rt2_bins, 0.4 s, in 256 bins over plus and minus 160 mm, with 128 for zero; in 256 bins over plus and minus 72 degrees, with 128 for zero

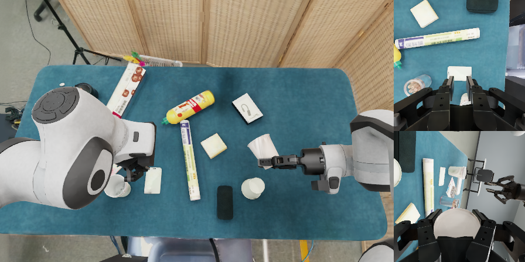R 410 -216 204, -4 96 -27, -16 27 95, 48. L 373 119 257, 0 -17 -98, -100 -8 1, 20. Camera 232 -36 865, 37 3 -93, 8 -100 0

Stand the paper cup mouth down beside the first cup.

0 115 105 106 107 194 96 112 109 187 72 138 129 128 194
